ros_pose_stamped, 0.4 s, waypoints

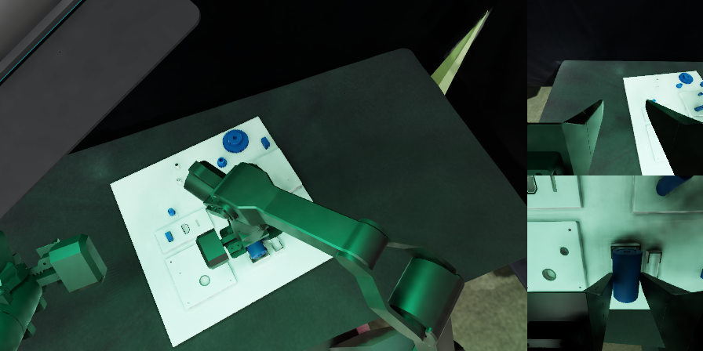R 324 -41 59, -1 0 -100, 12 -99 -1, 28. L 353 243 282, 75 -1 -66, 0 -100 1, 50. Camera 131 -8 757, 41 -14 -90, -36 -93 -2
right_pose: {position: {x: 0.3238, y: -0.0409, z: 0.0585}, orientation: {x: -0.998, y: -0.058, z: 0.005, w: 0.002}}
right_gripper: {position: 0.0277}
left_pose: {position: {x: 0.3526, y: 0.2429, z: 0.2822}, orientation: {x: 0.910, y: 0.001, z: 0.414, w: 0.003}}
left_gripper: {position: 0.0504}

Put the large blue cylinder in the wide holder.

right_pose: {position: {x: 0.3238, y: -0.0410, z: 0.0538}, orientation: {x: -0.998, y: -0.061, z: 0.007, w: 0.004}}
right_gripper: {position: 0.0000}
left_pose: {position: {x: 0.3526, y: 0.2429, z: 0.2823}, orientation: {x: 0.910, y: 0.001, z: 0.414, w: 0.004}}
left_gripper: {position: 0.0501}
